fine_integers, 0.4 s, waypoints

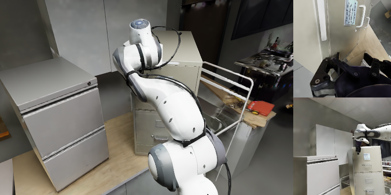R 589 -216 693, 42 -28 -86, -66 56 -50, 81. Camera -144 264 1116, 69 -49 -54, -58 -82 0
58947,-21649,69336,-11909,25238,-6456,8103

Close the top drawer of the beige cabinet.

56498,-19916,71336,-12023,24857,-6737,8711
